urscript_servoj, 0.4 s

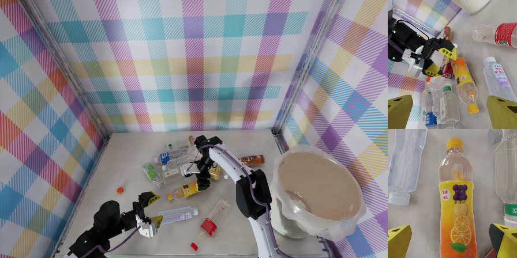R joints 28 128 115 -77 -28 -81, 350 -29 109, -22 43 -88, 93 35 -6, 81. L joints -30 35 23 -8 26 66, 194 107 197, 50 -81 -32, -61 -6 -79, 79. Camera -63 -51 888, 70 2 -71, 0 -100 -3
servoj([0.4919, 2.2312, 2.0145, -1.3407, -0.4936, -1.4214]) # right
rq_move(33) # right
servoj([-0.5319, 0.6163, 0.3957, -0.1368, 0.4588, 1.1601]) # left
rq_move(39) # left

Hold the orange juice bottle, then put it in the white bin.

servoj([0.4895, 2.2356, 2.0050, -1.2893, -0.5520, -1.4449]) # right
rq_move(32) # right
servoj([-0.5380, 0.6179, 0.3910, -0.0555, 0.4750, 1.1521]) # left
